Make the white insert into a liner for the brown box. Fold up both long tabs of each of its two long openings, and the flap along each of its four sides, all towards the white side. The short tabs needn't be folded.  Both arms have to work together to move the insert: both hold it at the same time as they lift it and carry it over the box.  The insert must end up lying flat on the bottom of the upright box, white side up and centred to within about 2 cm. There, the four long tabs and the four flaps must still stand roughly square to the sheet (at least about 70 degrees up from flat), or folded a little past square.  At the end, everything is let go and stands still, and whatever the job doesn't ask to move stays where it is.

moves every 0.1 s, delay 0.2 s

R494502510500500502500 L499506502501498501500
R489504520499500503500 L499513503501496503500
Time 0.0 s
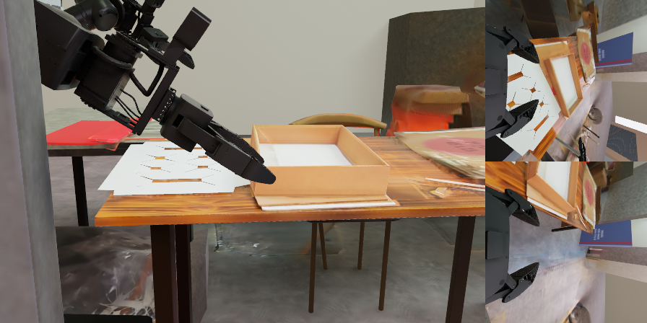C514 R515545401583555509512499401093e378509394 L465517567573558463456498410092e353496540

R481506537499500505492 L497522504501494505492
R475508546499501506492e492499505 L497527505502493506493e488490504
R471508556500500507487e493499507 L496532506502492507488e487489506
R468511557499499508491 L494536506502492509491
R469511560499499508489 L495537506502491509489
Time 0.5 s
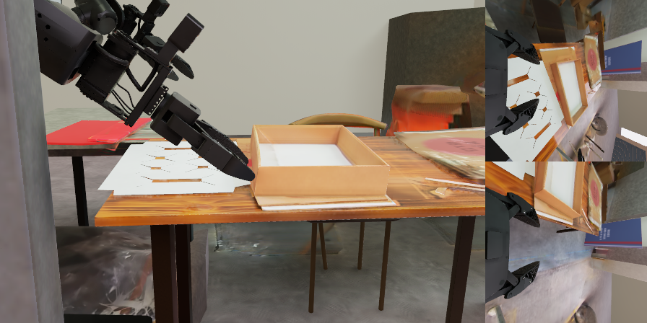C514 R507548415579562506509497400086e376509399 L465526570572563473466499406087e351495539

R469512561499500509492 L496536505502491508492
R469512561500500509489e500500521 L497536505502491508489e498497505
R469512560500500508492e505501508 L497536505502491508492e500497507
R469516557499500508489 L495536506503491508489
R469517557498500508492 L495536506502491508492
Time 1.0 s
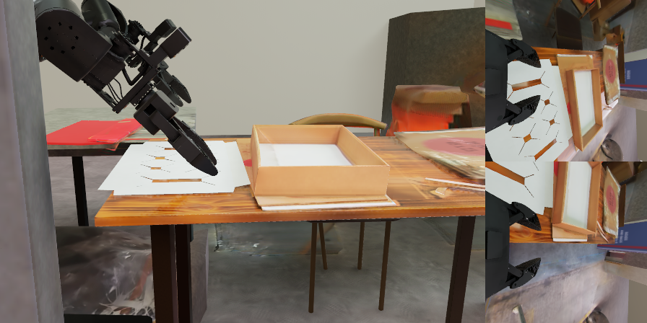C514 R492554440569572503508497400073e374509409 L463542575567573487482499402074e350494540

R469518558499499509488 L497535505501491508488e510506502
R470519557499499509492 L498535506502491508492e512507502
R474520550498500508490 L498532505502492507490
R475521547498499507493 L499530504502492506493
R482517535499499505493 L499523503501494504493
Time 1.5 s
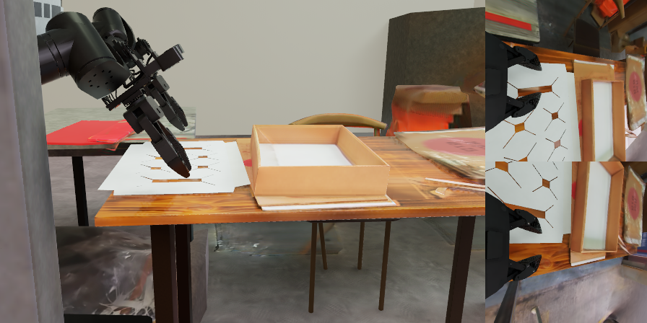C514 R475564469556583500507495400057e382510412 L460561580555583503500504400057e355497541

R487514525499499503500 L500518500500496503500
R495507512 L499510501500498502500e503500504
R498502505 L500504499e500498505
hold
hold
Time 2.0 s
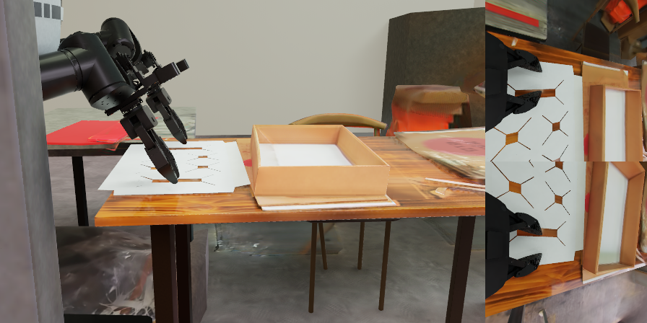C514 R467570482550586499508494401049e390511413 L460570581550586509508505400050e359500540

hold
hold
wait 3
R500505500 L499506499
R500510499 L498512498
R499511498 L497513498
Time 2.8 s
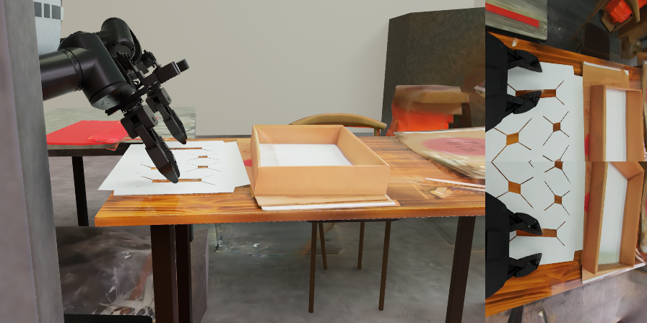C514 R467570482551586499508494400049e391511413 L460570581550586509508506400050e359500540

R499509497e509500491 L497510498
R499505498e509500492 L497506499e497496506
R499504497 L495506499e497496507
R500500500500500500500 L500500500500500500500
L500500500
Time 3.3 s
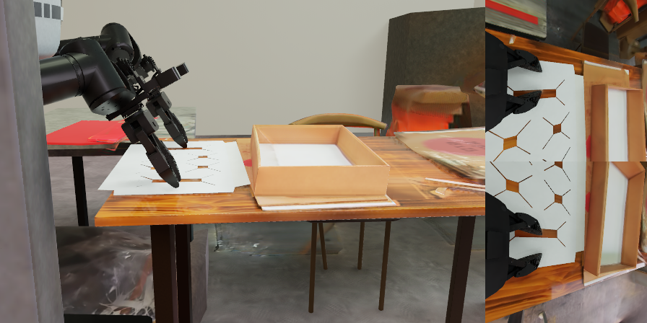C514 R468573483551586499507495400049e393511411 L460573581551586509507506400050e358499540

L501496500
L501496500
L501497500
L502498500
L502498500
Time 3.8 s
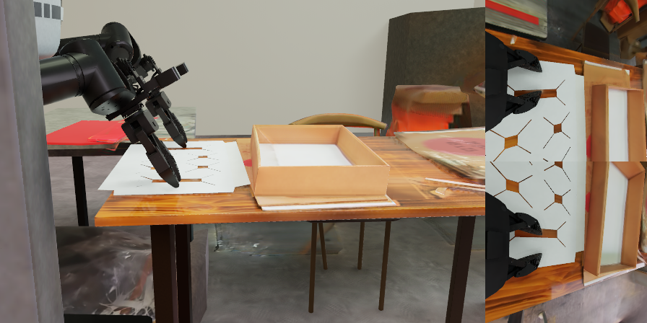C514 R468573483551586499507495400049e393511411 L460572581550586509507506400050e358499541

R500501496498500500500 L500498503501499500500
R500502492497500500500 L498499507502499501500
R500503489496500501500 L497500509503498502500
R500504487495501501500 L497500510504498502500
R501505488499501500500e506500488 L499500508500499501500e499495512
R501505489503501500500e505500481 L498500509497499500500e499494516
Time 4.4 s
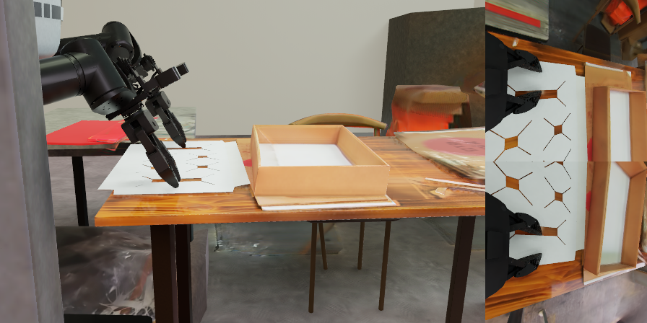C514 R468573482551586498508493401049e393511410 L459573582549587511508508401050e358499542

R501504490508500500500 L497498509491499500500
R501501492511500501500 L497496508488499499500
R500500492515501501494 L498495507484499499495
R500500493518501501494 L499495505482499499495
R499499500510500501494e500498478 L503495498489500499494
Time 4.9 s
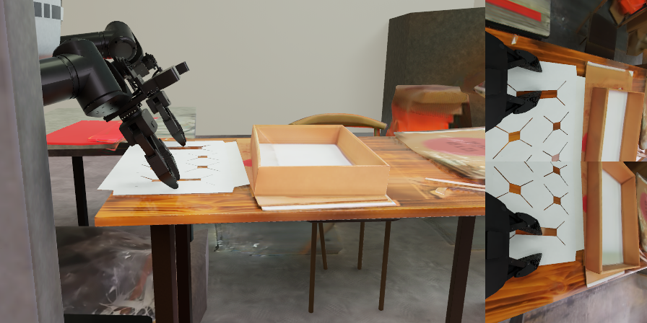C514 R468572482550586511508509401049e393511403 L459572582550587497508492401050e359497548

R498499508e510499496 L505496491498500499500
R498502511491498500507 L506499487508501499508
R498504510484498500508 L505502489516501500509
R498504508484498499507 L502504491516501501507
R498504505485499499500 L501504493514501501500e491498492
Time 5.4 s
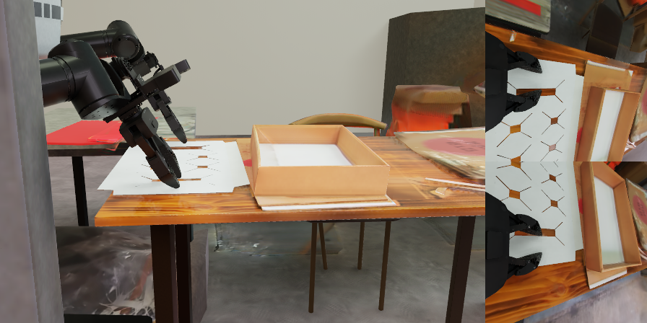C514 R468572482549586514506512401047e395510398 L460571581550586494509488401048e360497549

R500503496490500499500 L500502502509500500500e493495501
R501502492494500499500e508499499 L498500506505500500500
R503501487495500499495e507499493 L498499513505500500500
R503501486495500499495 L498499514505500501500
R501501489507500500493 L497499510493499500493
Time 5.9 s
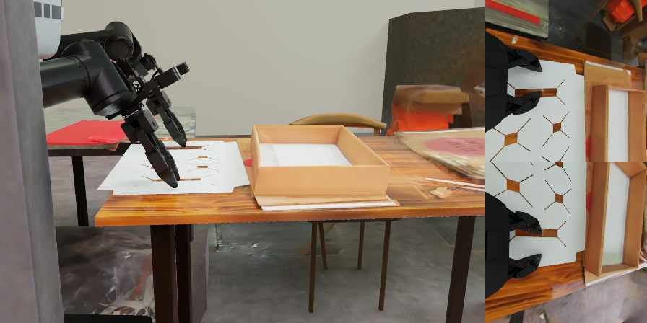C514 R467573482550587499507494400052e398510406 L460572581549587510509506401052e357496547

R500502490517500501495 L496499508482499499493
R500499490524501502490 L497496511476498499487e510491528
R499499490526501502490 L499494512475498499491
R499502489514501501491 L499497511486498499494
R499505490502501501494 L499499509497499500500
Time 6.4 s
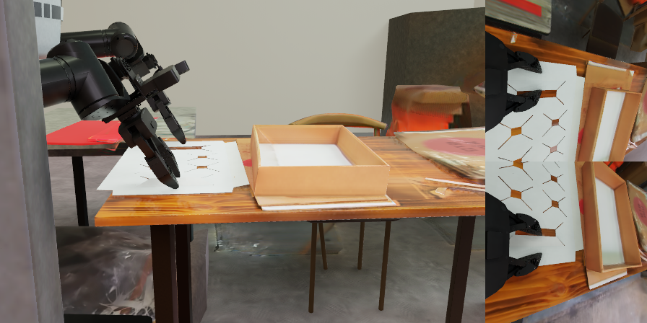C514 R468571481549584522508521403046e396510394 L459571582550585486508480402043e359494554

R499505492 L501500502
R499505492
R499505492
R499505493
R499506493
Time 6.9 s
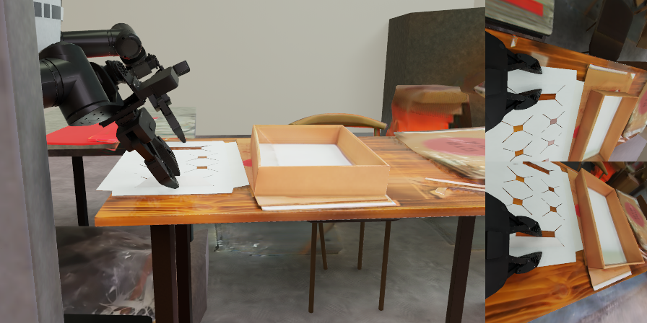C514 R468570481548582530507530405040e393509388 L458571585551584480509472404040e361493557

R499505493
R499505493 L501501495510500500504
R499505493 L503502490520500500500
R499505493 L504502480522502501509
R499505493 L504502479522502501507
R499505493 L502502484512502500505
R499505493 L499504488
R499505493 L498503500
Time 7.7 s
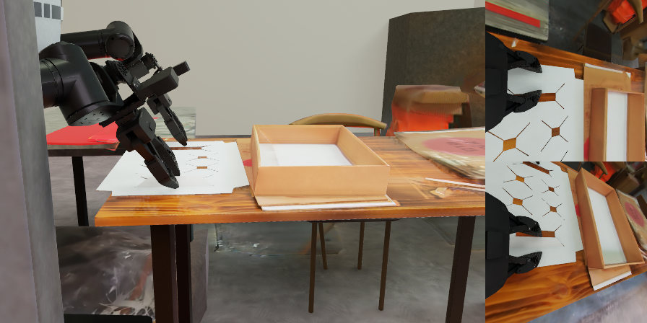C514 R468570481548582530507530405040e393509388 L460572581549587509509505401047e357495548

R499505493 L498504501e499496506
R499505493 L498503500e499496506
R499505493 L498502501
R499505493 L498501501
R499505493 L497501501
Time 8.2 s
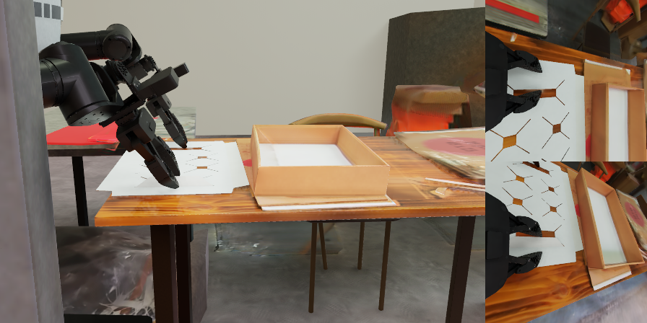C514 R468570481548582530507530405040e393509388 L460573580550586509508506400048e356495548

R499505493 L497501501
R499505493 L498501501
R499505493 L498501501
R499505493 L498501501
R499505493 L498501500
R499506492 L498501504501499501500
R499506491 L498501507503499501500
R499506491 L497501510504499501500
R499506490 L497501511504499501500
R499506490 L497501511500499501500
R499507491 L497502511497499501500
R499507491497501500500 L497500510492498500500
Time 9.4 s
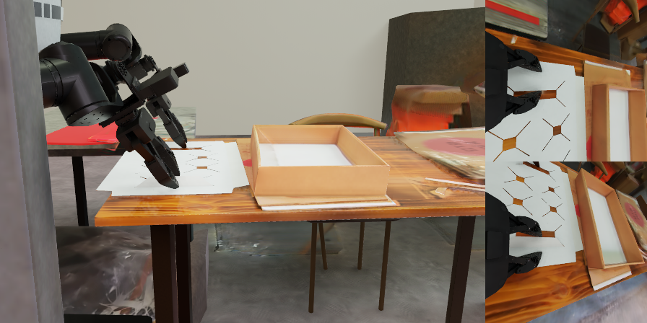C514 R468570481548582530508531405040e393509388 L460573581550586510508507401051e356494549

R500506491497501500500 L497498509488498500500e504493516
R500506491497500500500e503499495 L497497508484498500494e506492520
R499507491497500500500e504498495 L497497507482499499494
R499504499493500500504 L499497500490499499493
R498502507488500500500 L502498492498500500495
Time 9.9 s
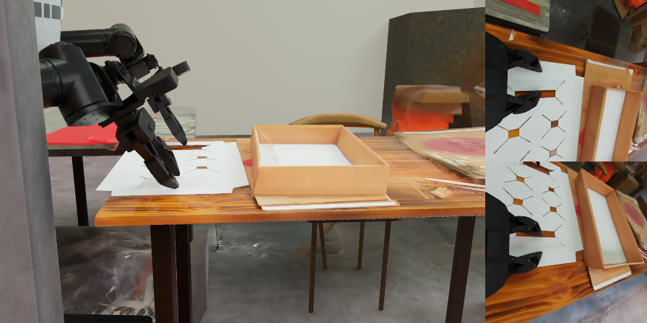C514 R468570480548582531508531405040e393509387 L460572581550586494508488401050e358492555

R499503508484499499511 L503501490509501501506
R499504509482499499510 L504503491516501501508
R499505506483499499507 L504503491516501500507
R500504503485499499500 L503502494514501500500
R501503496490500499500 L502500500509501500500
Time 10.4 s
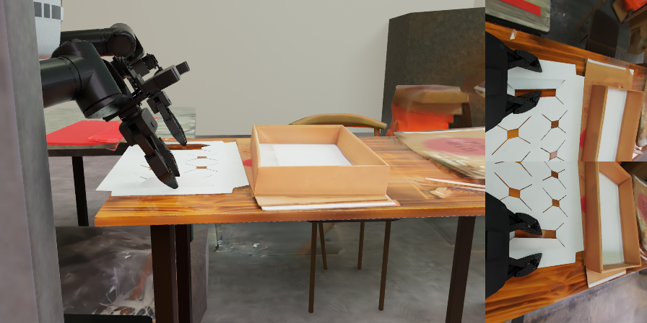C514 R467572482549587509507507400050e398510399 L460572580549587499509494401051e357493553

R502502491494500499500 L501499504505500499500
R503502487496500499496e506499494 L501498510504500499495
R503503486495500499500e506499494 L500498511504500500495
R501503488506501500494 L499499509493500500493
R499503491517500502495 L499499505482499499495
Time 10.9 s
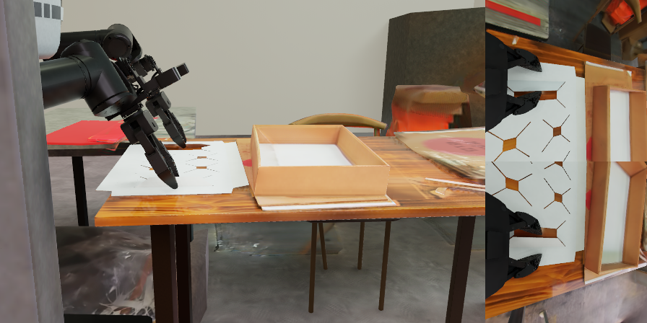C514 R468573480550586498507494400051e401510403 L459573582549587511509507401051e356493551

R498501490523501502489 L499496508476498498490
R498501489525501502490 L499495509474498498491e513490527
R497503490514500502492 L499498508484499499492e509492519
R497506491502500501495 L498501507496499500495
R497507493 L499502505
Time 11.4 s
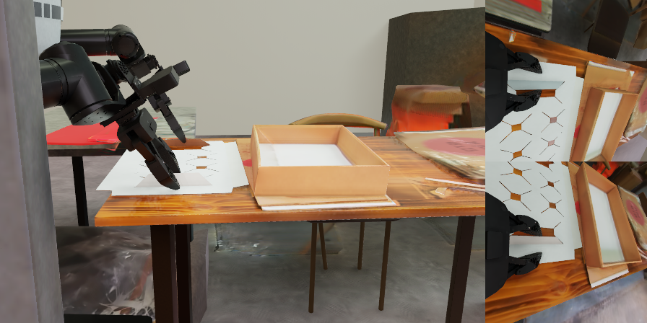C514 R468571479549583527507528404042e396508387 L459571582551584481508473404043e359490559

R497507493 L499502504
R497507494 L499502504
R497507494 L499502504
R497507494 L499502505
R497507494 L499502505
R496503503491499500508 L502500497509500501506
R496500512484499500508 L505499490516501501506
R496500514478499499507 L504499488522501501505
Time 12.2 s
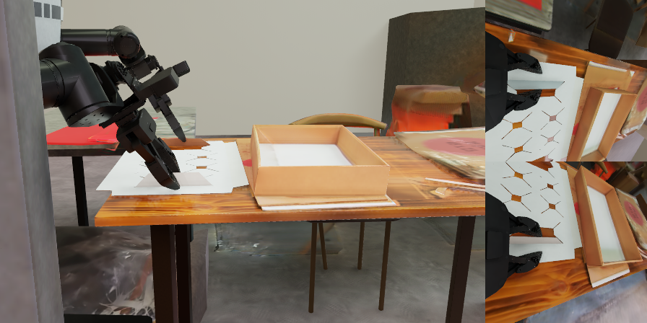C514 R468571479549583527507527404039e396508388 L459571583551584481508473404042e359490559

R498500513476499498500 L505498486525502500500
R501498507477499498500 L504496488526502500500
R502497502478499498500 L504496490524502501500
R502497494484499498490 L503497498517501501490
R502498491491499499490 L503498503510501500490
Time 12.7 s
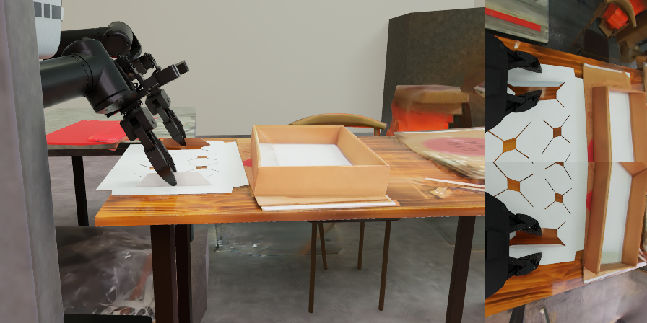C514 R467572481550586493507488401046e402510407 L459571582548586519509517402047e355493550

R503499487495500499488 L503497509505501499488
R501500489499501500493 L502498508501501499493
R501499492500501500491 L501498508500500499491
R501499493500500500493 L502497507500500499493
R500499498506500500489 L503498502493500499489e501494512
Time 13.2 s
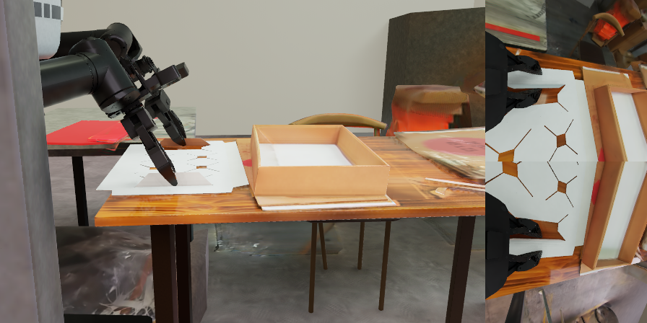C514 R467571477551584483508475403033e401510412 L459571585547583530508530405034e354493550

R500499500513500500492 L503498499485500498492e502493515
R500499503515500501484 L503496501483500498485
R500499505515500501488 L503497499483500498488
R501499506510501500479 L504497499489500498479
R500500504505501500485 L505497499495499498484
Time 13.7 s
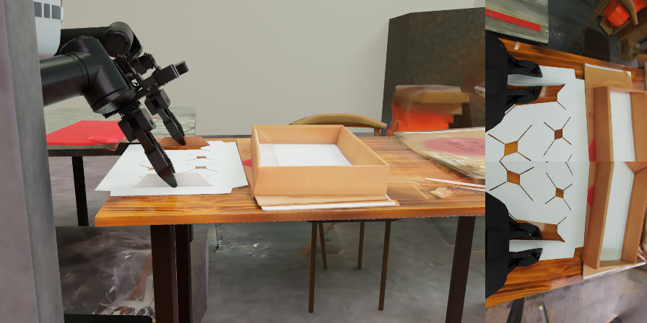C514 R467571478550587498509492401018e399510405 L458571583548587511507508401019e355491554

R500496503502500500492 L505494498498500498492
R501493500 L504491501
R502494494 L505492494
R502497487 L506494487
R503499482 L506496483
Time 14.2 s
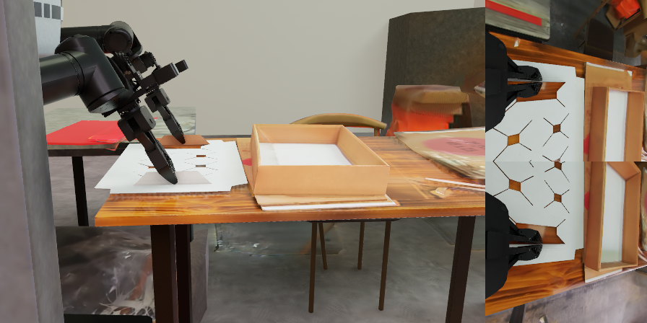C514 R467570479549587504508499400002e397510401 L458570582549587504508500400002e355490555

R503499482 L507496482
R503500489 L507498489
R502501495 L506499495
R501502499 L505500499
R501503499 L505501499
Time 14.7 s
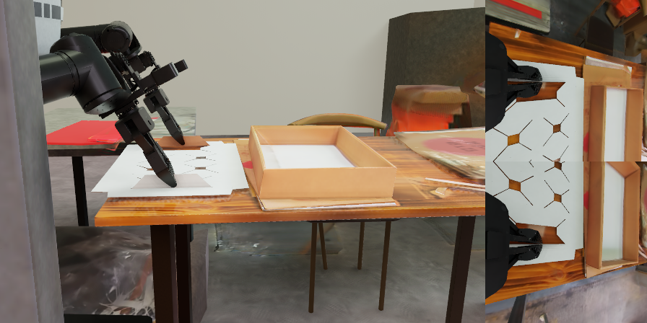C514 R467570473549587504508499400002e397510396 L459570576549587504508500400002e355492552

R501500499500500500514 L505498500500500499514
R501497499500500500513 L504495499500500499514
R501484499500500499522 L504482499500500499523
R501473499500500499516 L505470500500500499517e500496507
R519473496502500499522 L523470509499500498522e518502516
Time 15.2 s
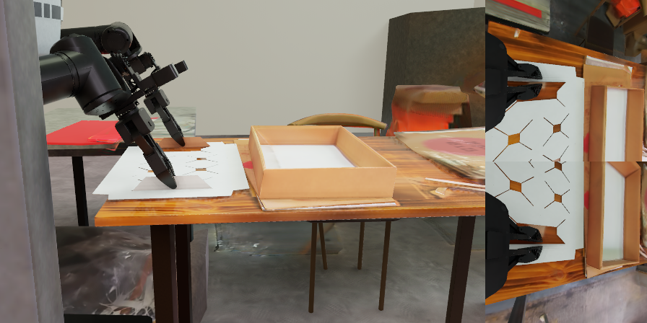C514 R467570473549587503508499400012e398510396 L459570576548587504508500400012e356492553

R538479491503500499515 L539476517499501498515
R552487486503501499521 L550485521498500497521
R552495485502501499515 L551492520498500498515
R543508486502501499513 L542507516498500499513
R534518489502501499507 L535517511498501498507
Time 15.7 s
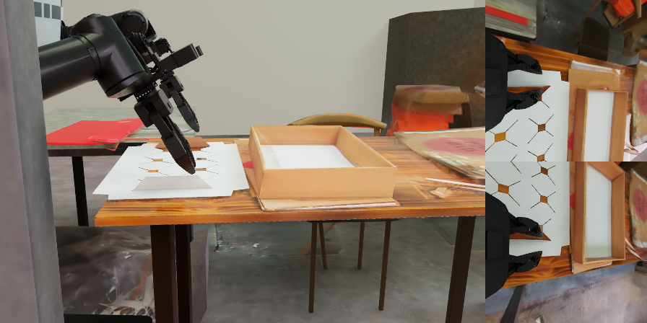C514 R477561471549587507509503400037e404509395 L469561581549587502508498400038e365493560

R519523490 L519522505
R510520494e509496493 L510519501498500500500
R503511498e506497493 L505510499e504498504
R501503499 L505501500e501497504
L504497500
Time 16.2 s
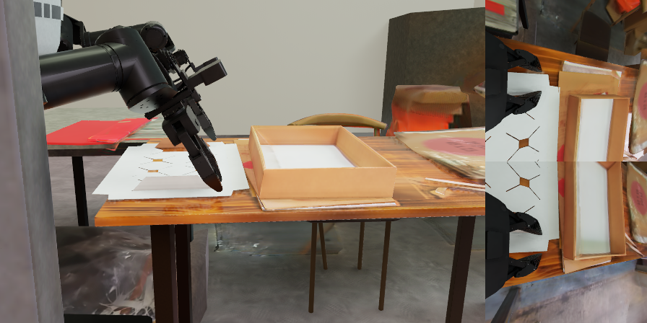C514 R491570466549587508507506400050e412506393 L482569586549587499509494401051e377495565

L502498499
L503498499
L503498499
L503498499
L502499499
L502499499
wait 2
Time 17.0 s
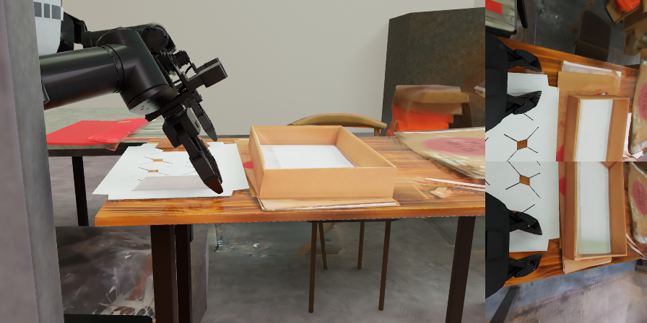C514 R492570466549587508508505400050e412506393 L482570586550587499508494401051e378494566

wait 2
R500502501 L512498501501500500492
R499505501 L523496502502500500492
R499506501 L536496504504501500482
R499507501 L541499505504501500485
R498506500e505498498 L537501504503500500483
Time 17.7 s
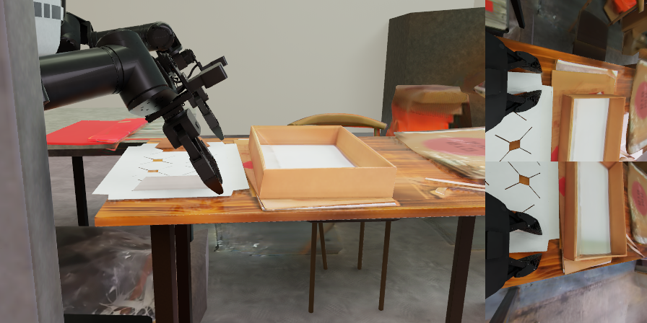C514 R492571467550586509508505400050e413506393 L489568586550587500508496400044e383495566

R497505500497500501500e507497499 L530503504503500500489
R498504498495500501500 L516506503501500500493
R499504500496500500500 L506508502
R498504500496500500500 L498508502
R498505499496500501500 L498505501
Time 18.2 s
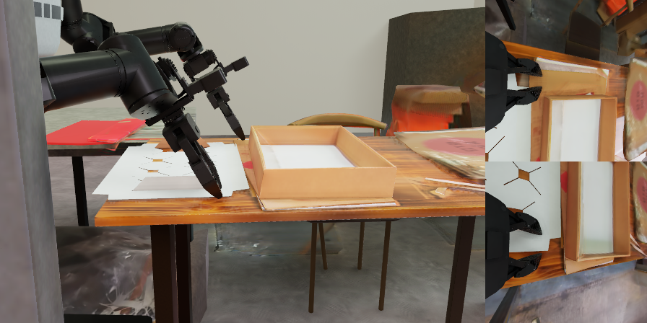C514 R491573466549587505507502400050e414506393 L503569588550586503507500400025e397495567

R498505499 L497504501501500501500
R497505499 L496506501
R497504499e505498496 L497505501
R497504499e505497496 L497504501
R497504499 L498502501
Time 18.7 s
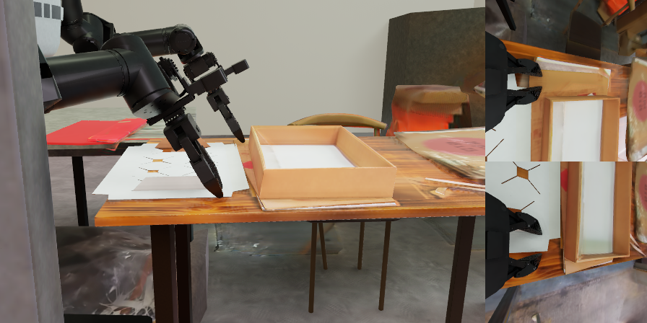C514 R492573467550587502507499400050e415505395 L503571588550587504507500400025e397495567

R496504499 L498502501
R496505499 L498502501
R496505498 L498502501
R496504498 L498502501
R496504499 L498502501
R496504499 L498502501
R496504499 L499502503
R497504499 L499502505
R497504499 L500502507
R496504499 L500502507500501501500
